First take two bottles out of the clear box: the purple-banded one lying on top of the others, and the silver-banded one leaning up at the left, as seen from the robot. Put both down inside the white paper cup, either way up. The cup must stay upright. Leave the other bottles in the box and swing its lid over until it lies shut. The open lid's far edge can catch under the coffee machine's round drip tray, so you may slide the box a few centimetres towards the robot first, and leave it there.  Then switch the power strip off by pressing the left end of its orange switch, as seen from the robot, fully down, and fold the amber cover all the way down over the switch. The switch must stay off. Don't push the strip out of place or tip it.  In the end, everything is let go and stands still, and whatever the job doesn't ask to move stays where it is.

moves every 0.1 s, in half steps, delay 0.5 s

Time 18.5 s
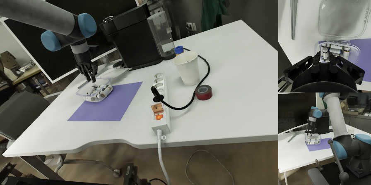C530 R400572439473596503585525453029

R500514504487492499500
R501514502487492499500
R501512502490494499500
R500510500494496499500
R500510500
R499510498
R499510498
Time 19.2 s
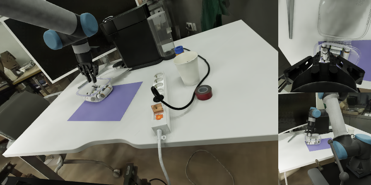C530 R400574440474596497586522455029

R499510498
R499510498
R499510498
R499508498
R499508498
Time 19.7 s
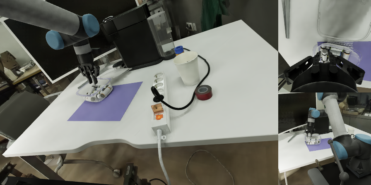C530 R400576440475596493588520456029

R499508498
R499508498
R499508498
R499508498
R497508499
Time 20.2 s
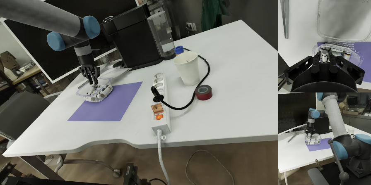C530 R400578440475596493588520456029

R496508498
R499508498
R499506498
R499504498
hold
